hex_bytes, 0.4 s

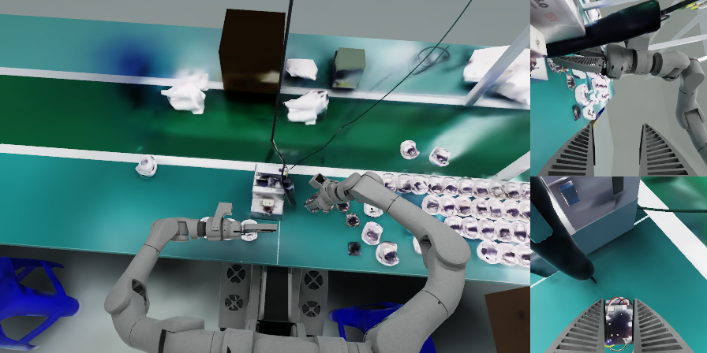R 212 1243 511, -30 92 23, 62 1 78, 35. L 48 1129 358, 100 0 1, 0 -98 -18, 62. Camera 1306, 2 89 45, 100 -2 0

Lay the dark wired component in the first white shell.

6EF6CC72AA0D975A07CB68008008008008008007A5
